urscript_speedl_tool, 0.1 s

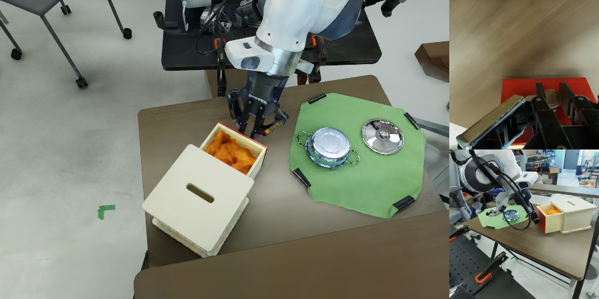R 51 588 337, -22 90 -37, 85 0 -53, 24. Camera 642, 0 89 46, 100 -1 0

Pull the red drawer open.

speedl(in_tool([-0.003, -0.003, 0.002, 0.00, 0.00, 0.00]), a=5)
rq_move(255)
